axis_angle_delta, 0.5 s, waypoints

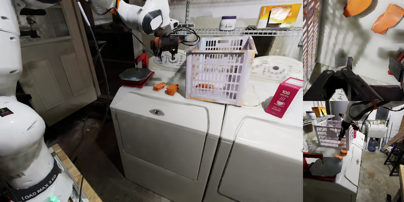R 745 62 201, 41 13 -90, -55 82 -13, 63. Camera 44 -455 449, 62 58 -52, 67 -75 -4

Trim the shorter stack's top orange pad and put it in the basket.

position: -3.1 5.1 -13.3; rotation: 0.48 -0.16 -0.86 20.5; gripper: 6.3
